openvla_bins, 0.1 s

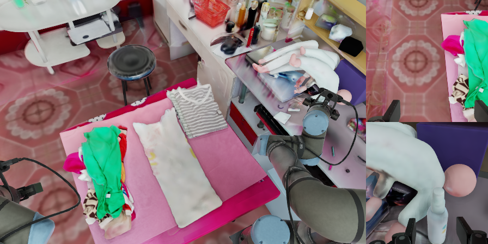R 583 -73 1196, 51 -27 82, 80 49 -33, 52. L -472 213 827, -21 15 97, 91 -33 25, 88. Camera 1469, 0 -58 -81

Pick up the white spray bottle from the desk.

131 125 133 127 129 129 150 128 128 128 128 128 128 255
